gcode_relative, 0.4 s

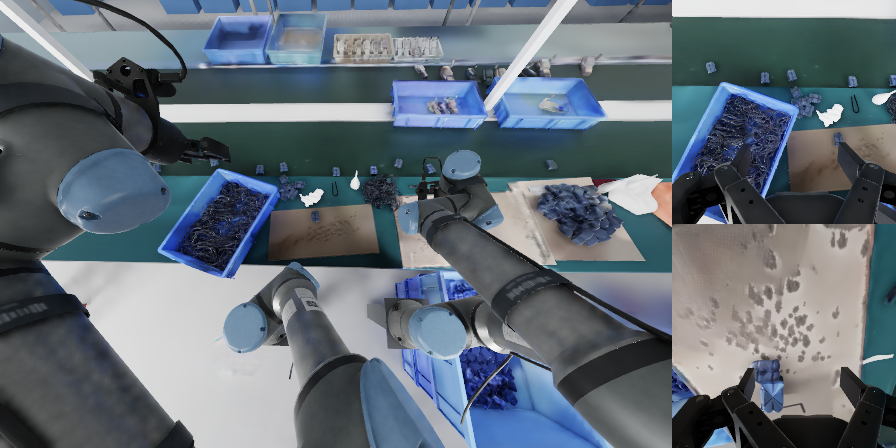R 393 -391 95, 4 -33 -94, 98 -17 10, 87. L 373 311 409, 46 1 -89, 3 -100 0, 87. Camera 71 1 759, 37 3 -93, 2 -100 -2

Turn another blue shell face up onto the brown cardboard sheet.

T1 G91 G1 X-38.3 Y-57.9 Z3.3 A-4.8 B2.2 C-2.7 S87.4
